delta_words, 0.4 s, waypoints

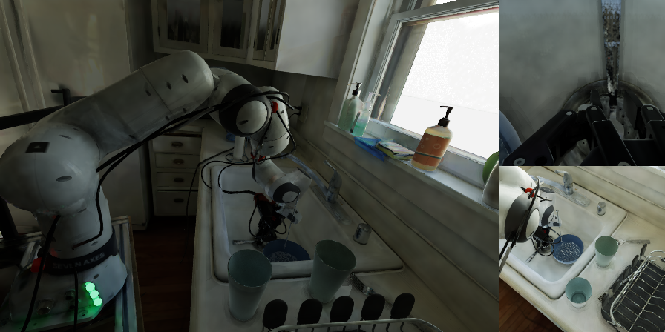R 122 664 705, -36 93 -7, -21 -1 98, 29. Camera 490, 5 42 90, 99 -12 0

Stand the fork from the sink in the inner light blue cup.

R right 9 down 8 away 4 ccw 1 tipright 2 open 1
